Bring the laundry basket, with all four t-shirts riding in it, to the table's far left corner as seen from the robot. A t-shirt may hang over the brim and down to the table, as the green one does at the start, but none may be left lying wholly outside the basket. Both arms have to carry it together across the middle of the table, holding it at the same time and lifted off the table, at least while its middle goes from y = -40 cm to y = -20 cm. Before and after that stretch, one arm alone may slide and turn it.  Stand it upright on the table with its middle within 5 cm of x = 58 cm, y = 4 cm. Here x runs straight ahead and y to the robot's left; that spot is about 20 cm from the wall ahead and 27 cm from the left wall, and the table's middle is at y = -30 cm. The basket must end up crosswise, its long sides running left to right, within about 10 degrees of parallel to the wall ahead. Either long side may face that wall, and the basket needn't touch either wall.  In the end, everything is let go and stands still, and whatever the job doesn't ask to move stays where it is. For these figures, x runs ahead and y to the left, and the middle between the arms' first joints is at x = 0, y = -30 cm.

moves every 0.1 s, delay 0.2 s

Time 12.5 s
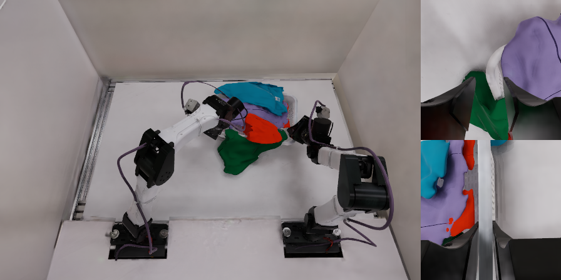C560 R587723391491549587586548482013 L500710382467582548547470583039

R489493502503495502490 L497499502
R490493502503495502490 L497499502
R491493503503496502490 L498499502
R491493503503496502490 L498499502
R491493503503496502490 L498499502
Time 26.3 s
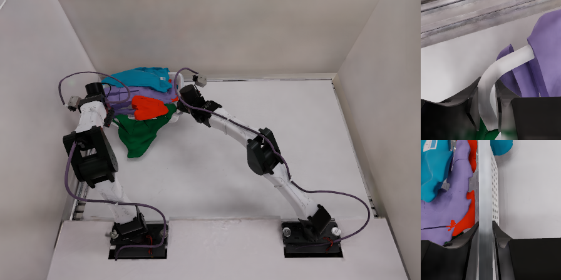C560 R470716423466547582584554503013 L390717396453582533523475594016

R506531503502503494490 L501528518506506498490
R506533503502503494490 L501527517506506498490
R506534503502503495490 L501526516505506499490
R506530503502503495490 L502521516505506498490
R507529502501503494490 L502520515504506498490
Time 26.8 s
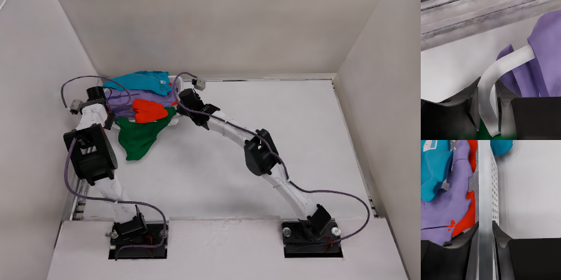C560 R469721423467547582584554503013 L390722396454582534524475594016

R507528501500502494536 L503520513504506498528
R508528500500502493536 L503519512503505498528
R508529500499503493533 L503519511503505497526
R512536497496504492500 L505519512505503496500
R514541495493504491500 L505519511504502495500
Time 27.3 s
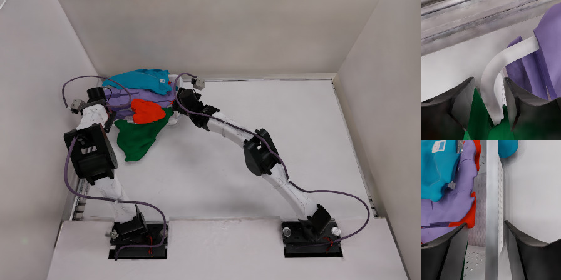C560 R467719425465541584583556507046 L389723397453581535527476593042

R514542494493505491500 L505520511504502495500
R514543494492505491500 L506520510504502494500
R515535494492505491500 L505512509504502494500
R516527494492505491500 L505504508504501494500
R520511494492505491500 L504488506504501494500
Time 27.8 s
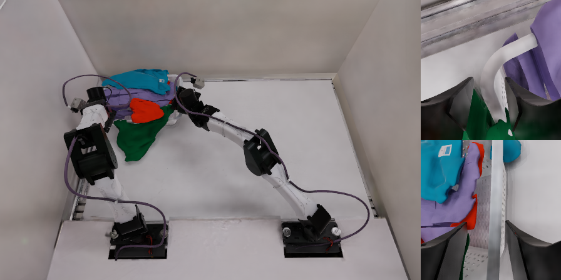C560 R467718425464540585582556509048 L389723398453580536529476593043

R523495494492505491500 L503473503504501494500
R527480493493505491500 L503457501505501494500
R530467492494505492500 L503448498506501495500
R535462489494505493500 L508450493505501494500
R539462487495505493500 L512459490504502494500
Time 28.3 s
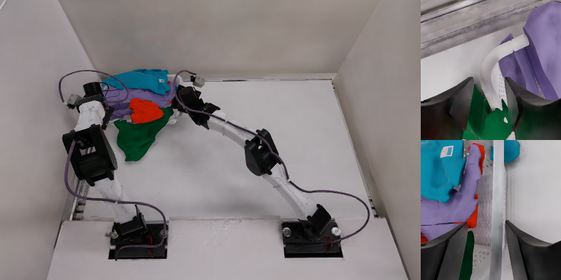C560 R468714424465542584584554508048 L388714397452580536529476593043

R540475487494506493500 L515476488501502493500
R542501486492506490500 L516488489500502492500
R535532491489507488500 L513498496501502492500
R530555495487507486500 L511504502502502493500
R527560500487507486500 L509505506503502493500
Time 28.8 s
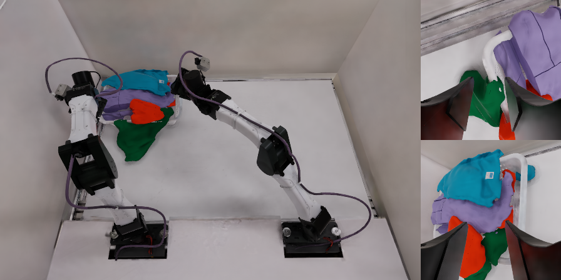C560 R472686419460534585579559513048 L389697392452579537529475592043

R526560500487507486500 L508505509504502494500
R526558500488507486500 L508505510505502494500
R526557501488507486500 L507504511505502494500
R526557501488507486500 L507504511505502494500
R526555501488507487500 L507504511505502494500
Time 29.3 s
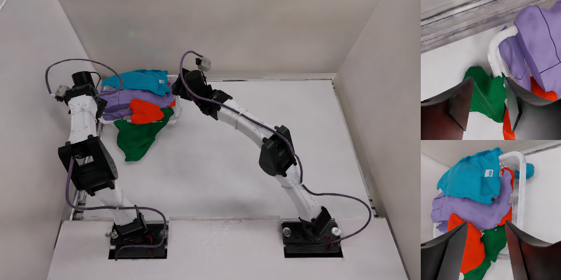C560 R473686419460535585580559513048 L390697390452581535529477593043

R526555501488507486500 L507504511505502494500
R527555501488508486500 L507504511506502494500
R527555501488508486500 L506504511505501495500
R527555501488508486500 L504503510505500496500
R527555501488508486500 L503503509504500497500
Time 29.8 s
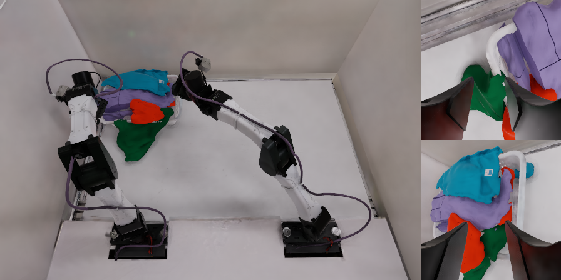C560 R473687419460535585580559513048 L391698391454581536529476592043

R527555501488508486500 L502503509504500497500
R527555501488508486500 L502503509504500497500
R526554501489507487500 L502503509504500497500
R522548500490506488500 L502503509504500497500
R516536499492504491500 L502503509504500497500
R509522497495503494500 L501503508504499498500
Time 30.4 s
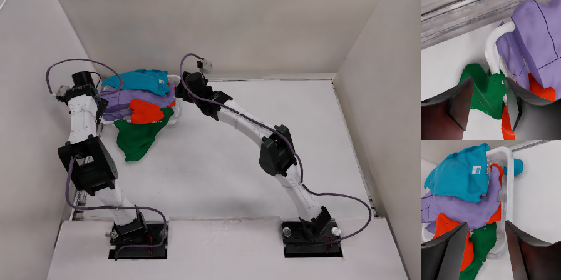C560 R476693419465541584583555508048 L391698391455582537530475592043

R506519497495502495500 L501503507504499498500
R506519496495502495500 L501503506503499498500
R506519496495502495500 L501504506503499498500
R506519496495502495500 L501504505503499498500
R506519496495502495500 L501504505503499498500
